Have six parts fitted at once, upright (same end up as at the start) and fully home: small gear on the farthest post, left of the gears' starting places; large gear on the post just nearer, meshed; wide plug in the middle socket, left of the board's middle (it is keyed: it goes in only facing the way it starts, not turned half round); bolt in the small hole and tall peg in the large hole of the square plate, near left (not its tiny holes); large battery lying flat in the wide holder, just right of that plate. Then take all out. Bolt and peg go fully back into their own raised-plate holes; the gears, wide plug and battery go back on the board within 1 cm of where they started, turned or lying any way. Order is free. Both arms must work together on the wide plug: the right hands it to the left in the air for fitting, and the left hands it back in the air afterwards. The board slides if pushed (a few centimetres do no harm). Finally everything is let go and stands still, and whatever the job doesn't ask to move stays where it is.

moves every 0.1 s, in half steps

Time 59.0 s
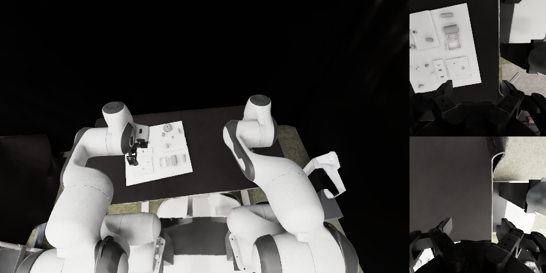C556 R546724379500600498507498400085e554638262 L421724373498600499505499400085e430638255

L508506507500498500491
L513512514500498500491
L534532534500494500494
L554550554502492498500
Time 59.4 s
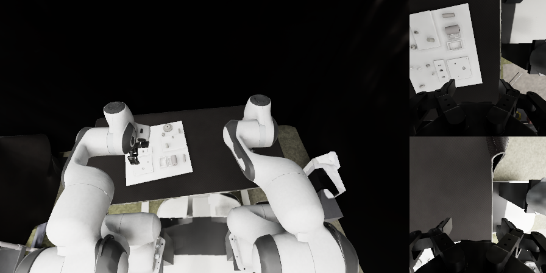C556 R546724379500600498507498400085e554638262 L422725374498600500505500400076e430638256

L580576577500488498500
L595596590499484496500
L600612595497482497500
L598620598497482497500
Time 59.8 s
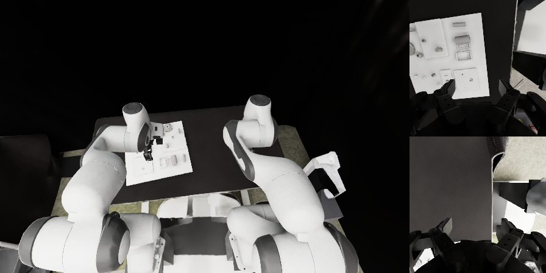C556 R546724379500600498507498400085e554638262 L435737386498600503511503401076e430632272

L587622590495484497500
L579622583497484495500
L566620572497486495500
L558618563497488497500
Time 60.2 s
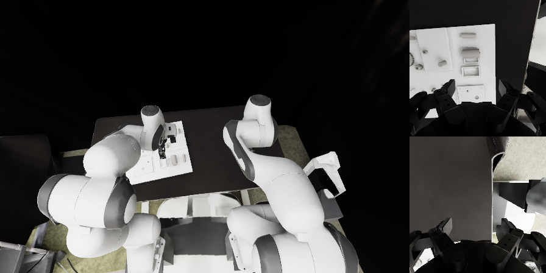C556 R546724379500600498507498400085e554638262 L446754396500600502517502401076e431630294

L548614553497488497500
L538610545498490498500
L530606537500492500500
L523602530
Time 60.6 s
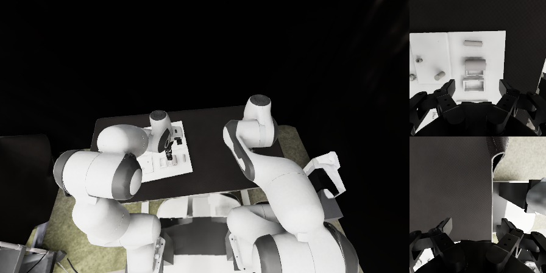C556 R546724379500600498507498400085e554638262 L450769401501600502521501402076e431633311

L519596523
L516590519
L514580516
L509572512
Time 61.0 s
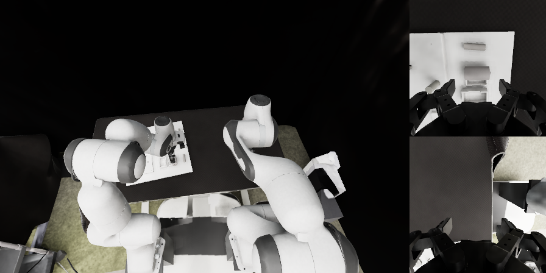C556 R546724379500600498507498400085e554638262 L452781403501600501521501402076e431636323

L506556511
L504544509
L502528510
L502516508
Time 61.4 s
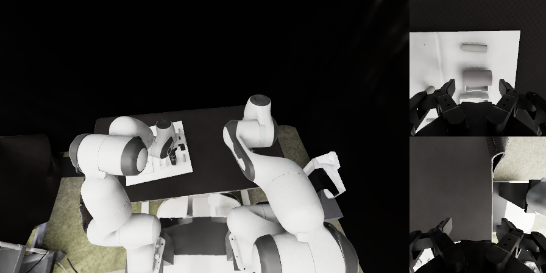C556 R546724379500600498507498400085e554638262 L453786403501600501521501402076e431639328

L502510508
L501506506
L501508506
L501508504
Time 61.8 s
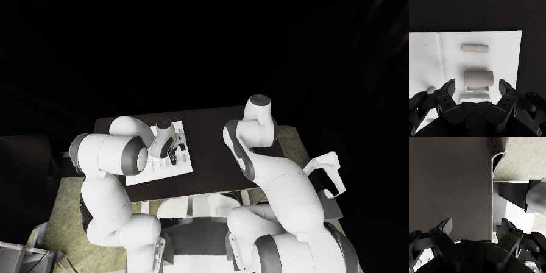C556 R546724379500600498507498400085e554638262 L453786404501600501522501402076e431639329

L500508502
L502506502
L500504502
hold
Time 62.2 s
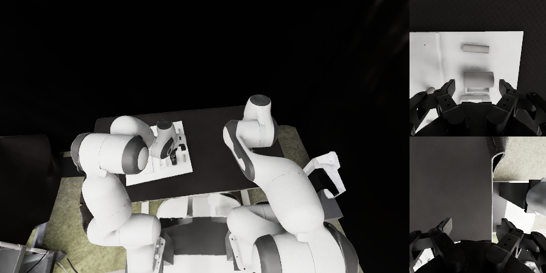C556 R546724379500600498507498400085e554638262 L453787404500600502522501403076e431639329

hold
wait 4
L499508496
L501516494498500500500
L500522492
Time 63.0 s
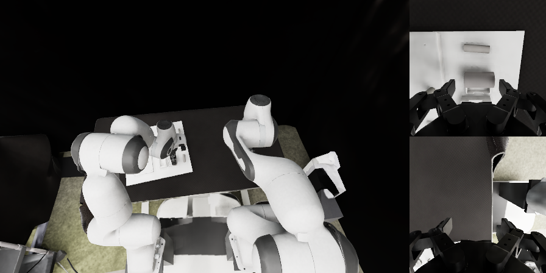C556 R546724379500600498507498400085e554638262 L453788404500600501522501402076e431640330

L500526492496502501500
L501520494
L499512496
L500506500
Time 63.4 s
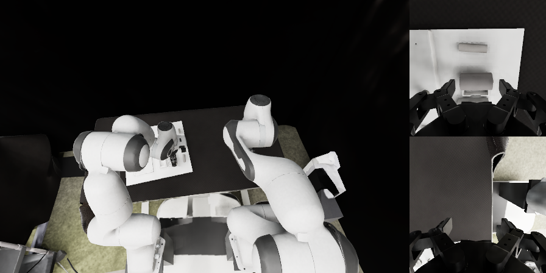C556 R546724379500600498507498400085e554638262 L453791403500600500521500402076e431641332

hold
hold
hold
L500500502500500500460
L500500502500500498460
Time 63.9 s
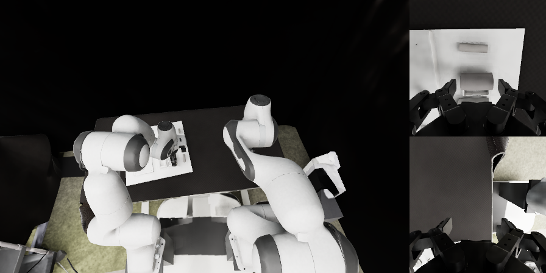C556 R546724379500600498507498400085e554638262 L453791403500600500521500402068e431641332

L500500500500500498460
L500502500500500498460
L500502500500500498460
L500502498500500498460
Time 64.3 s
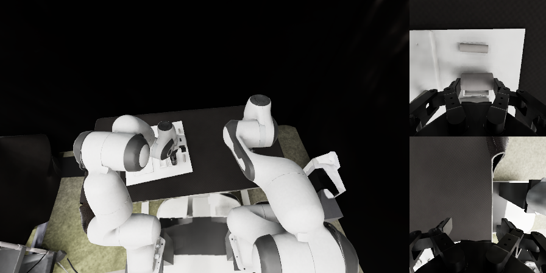C556 R546724379500600498507498400085e554638262 L453791403500600500521500402055e431641332

L500496498500500498460
L500492498
L500480498
L500470498
L497448497
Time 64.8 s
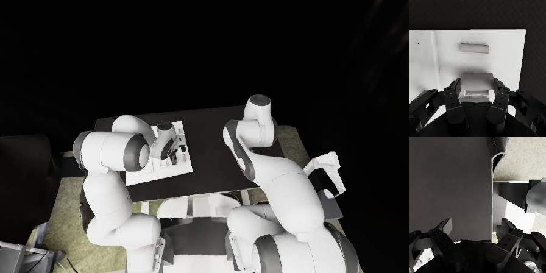C556 R546724379500600498507498400085e554638262 L453790404501600500522500403055e431641331

L493428495
L463418487492502500490
L432416480485500499490
L413436475481500498490
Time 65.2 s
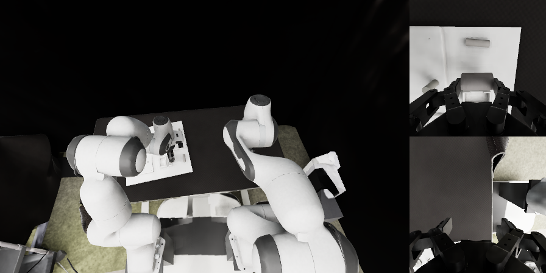C556 R546724379500600498507498400085e554638262 L448782404501600497523497403055e430638326

L407460475481500498490
L427488475483502497490
L450508478485502497490
L480516482489502496490
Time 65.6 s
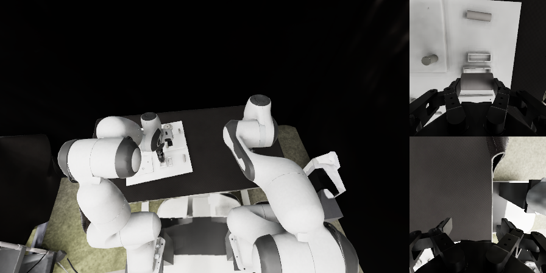C556 R546724379500600498507498400085e554638262 L436781402502600491524491403055e427637324

L497520486491504498490
L504518491493504497490
L505516497495504497490
L504508499
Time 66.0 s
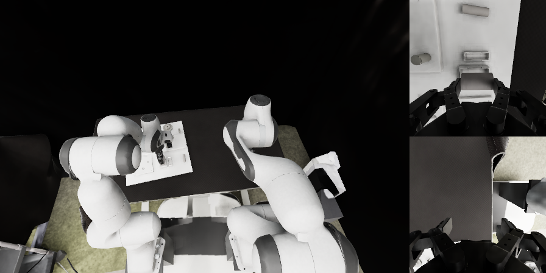C556 R546724379500600498507498400085e554638262 L436784400502599488524488404055e426638326

L504502501
L502498502
L502494502
L502494502
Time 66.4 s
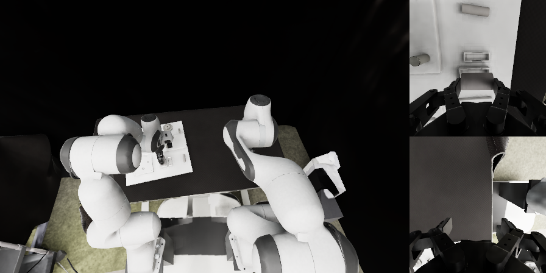C556 R546724379500600498507498400085e554638262 L436785401502599488524488404055e426638327

L502494502
L502494500
L502496498
L502496498
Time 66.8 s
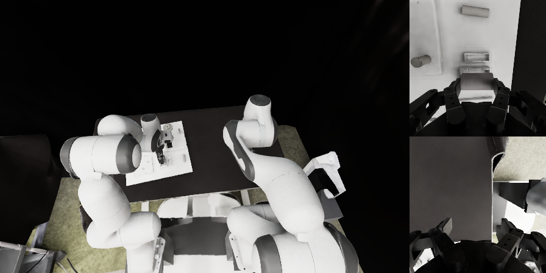C556 R546724379500600498507498400085e554638262 L436784401503599488522488403055e426638327

L502496498
L501496496
L499496496
L499496496
L499496496
L499496496
L499496496
L499496496
L500498498
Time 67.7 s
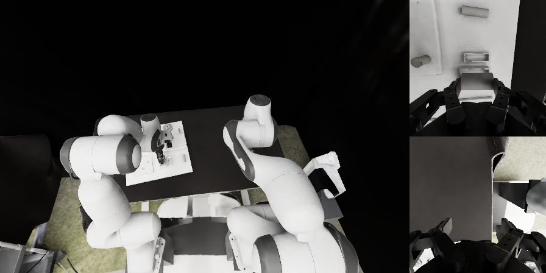C556 R546724379500600498507498400085e554638262 L436784401503599488522488403055e426638327

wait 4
L500504500
L500508500
L500514500
L500518500
L500522500
L498526502
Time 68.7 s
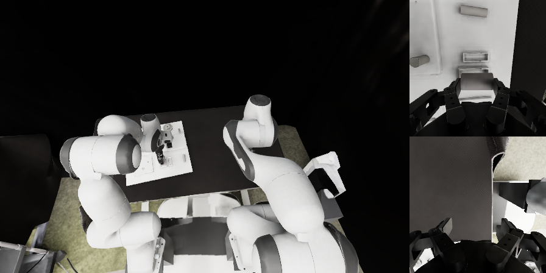C556 R546724379500600498507498400085e554638262 L436784400503599488522487403055e426638327

L498524509
L499522513504500501490
L497520517507500503490
L496518521509500502490
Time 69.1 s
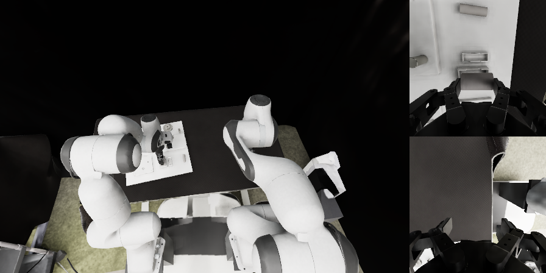C556 R546724379500600498507498400085e554638262 L436785400503599488522487403055e426638328

L496518521509500502490
L496518519509500504490
L495518515511500504490
L495520513511500506490
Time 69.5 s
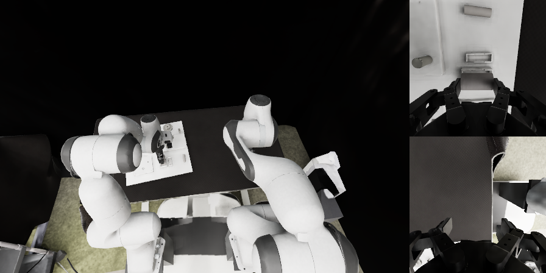C556 R546724379500600498507498400085e554638262 L436786402503599490522489403055e426639328

L496520509513500505490
L495518507513498505490
L498518509513498505490
L498516509513498505490
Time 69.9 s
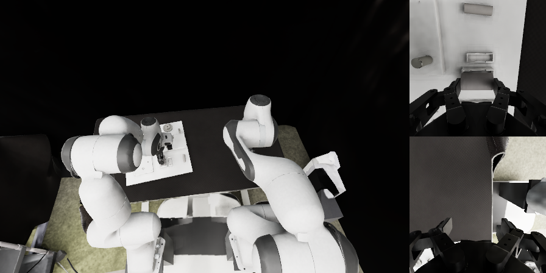C556 R546724379500600498507498400085e554638262 L436787402502600494522494403055e427639328

L496514511511498506490
L497514513511496504490
L497514513509496504490
L497516515509496504490
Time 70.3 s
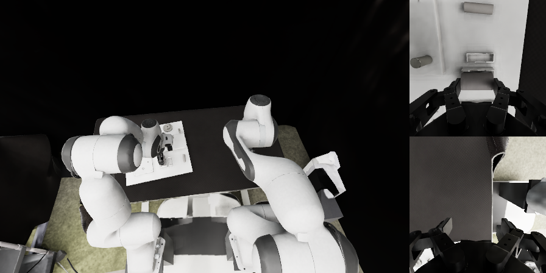C556 R546724379500600498507498400085e554638262 L436788402501600496522496402055e427639328

L497518515507498503490
L497520515507498503490
L498524511507498503490
L500528508507498503490
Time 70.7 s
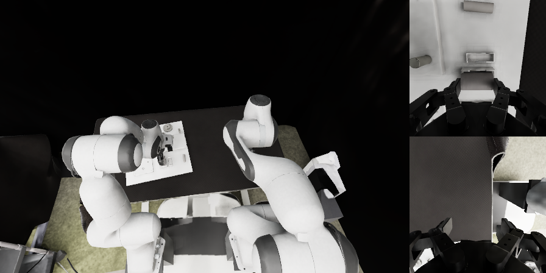C556 R546724379500600498507498400085e554638262 L435789401501600497521497402055e427639329

L501528506507498503490
L501528504507496503490
L502528500504496501490
L502526500
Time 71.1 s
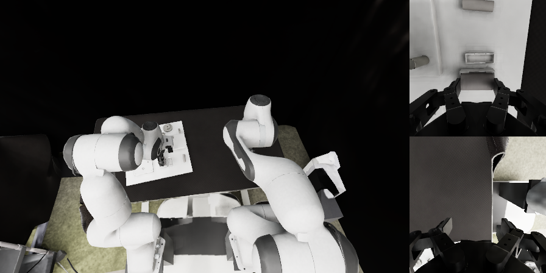C556 R546724379500600498507498400085e554638262 L436790401501600498522498402055e427640330

L500522502
L501520504
L501520504
L501520504
L501520504
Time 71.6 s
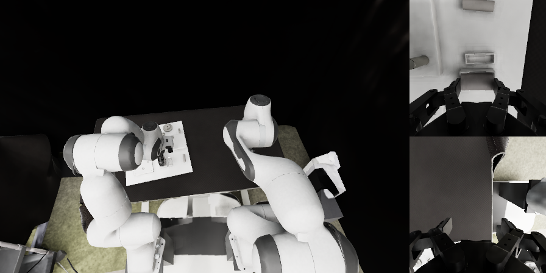C556 R546724379500600498507498400085e554638262 L436790401501600498522498403055e427640330

L500518502
L500518502
L500518502
L500508500500500502514
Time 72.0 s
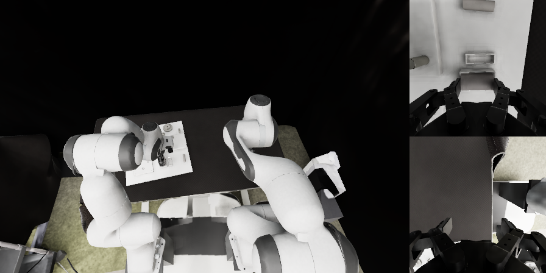C556 R546724379500600498507498400085e554638262 L436791401501600499522499403055e427640330

L500498498500500500514
L500498498500500500514
L500498500500500500509
L500488500
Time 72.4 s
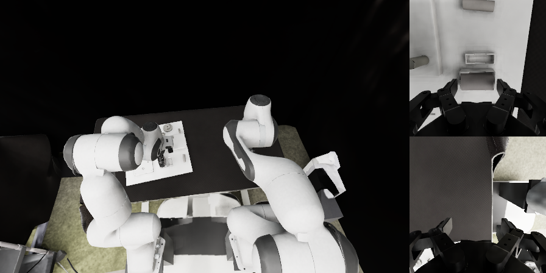C556 R546724379500600498507498400085e554638262 L436790401501600499522499403069e427639329

L500476500
L500460500
L500446498
L504436511500502500500
L509432525500506500500
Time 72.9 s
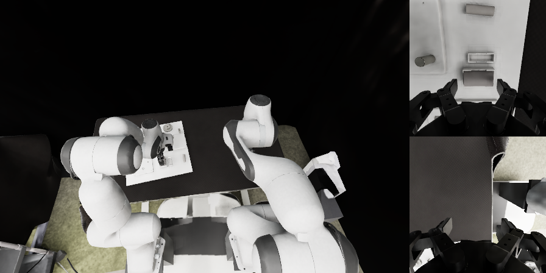C556 R546724379500600498507498400085e554638262 L436785402500600499522499403069e427638326

L519442561500512500500
L529454596500518498500
L538472631500522498467
L543490654498526498467
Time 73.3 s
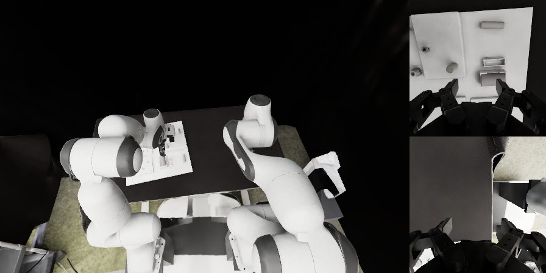C556 R546724379500600498507498400085e554638262 L439776414500600501515501401061e428638326

L547508662496526499470
L545524662496528501479
L538544641496524501488
L530558620496522501500
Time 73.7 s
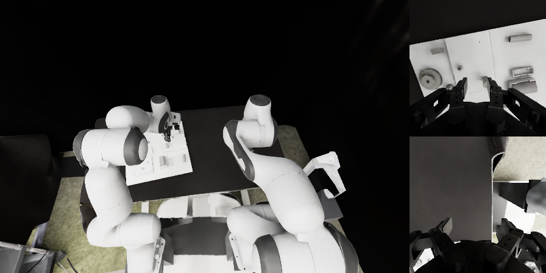C556 R546724379500600498507498400085e554638262 L446776434500600501504501400036e428645338

L518568584496518501500
L510568557496514501500
L504558536496510501500
L501546524498506502500
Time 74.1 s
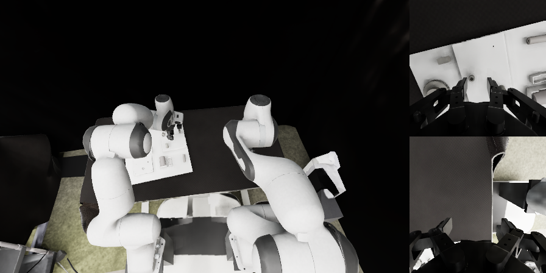C556 R546724379500600498507498400085e554638262 L448785440501600499499499400036e428653348

L500534520
L498528519
L498526519
L498526521
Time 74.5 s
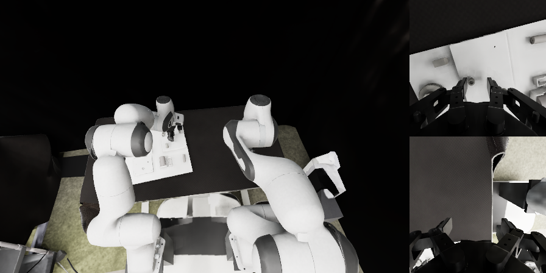C556 R546724379500600498507498400085e554638262 L448789440501600498498498400036e429655350

L498520521
L498516521
L498512519
L498508519
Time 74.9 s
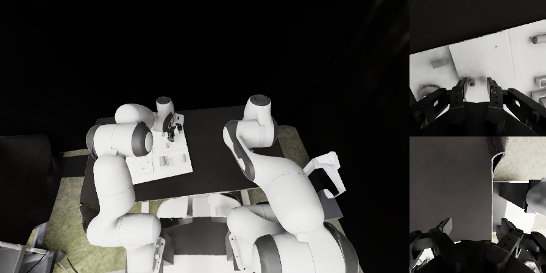C556 R546724379500600498507498400085e554638262 L448790441501600498498498400036e429656351

L498508519
L499508515
L500508510
L499506506
